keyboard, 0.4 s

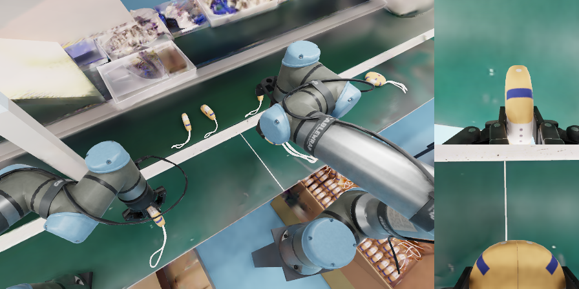R 195 620 418, 0 100 -1, 87 0 50, 84. L -202 691 153, 9 99 -13, 78 1 63, 27. Camera 822, 0 86 51, 100 0 0

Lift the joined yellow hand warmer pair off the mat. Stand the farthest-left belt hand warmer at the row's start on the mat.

R> x40 L> d61 f51 w38 k3 e7 l2 x27
